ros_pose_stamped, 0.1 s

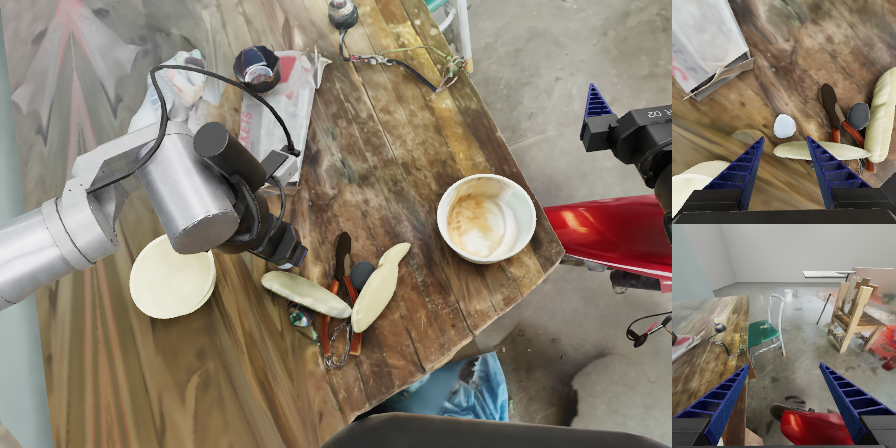R 542 -230 191, 96 12 -27, 13 -99 1, 103. L 383 227 45, 16 -7 -98, -40 -92 0, 63. Camera 144 -2 714, 38 20 -90, 8 -98 -18
right_pose: {position: {x: 0.5421, y: -0.2303, z: 0.1914}, orientation: {x: -0.794, y: -0.053, z: -0.605, w: 0.035}}
right_gripper: {position: 0.1034}
left_pose: {position: {x: 0.3834, y: 0.2274, z: 0.0445}, orientation: {x: 0.975, y: -0.202, z: 0.085, w: 0.019}}
left_gripper: {position: 0.0632}

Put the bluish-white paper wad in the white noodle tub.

left_pose: {position: {x: 0.3862, y: 0.2266, z: 0.0251}, orientation: {x: 0.975, y: -0.204, z: 0.087, w: 0.019}}
left_gripper: {position: 0.0624}
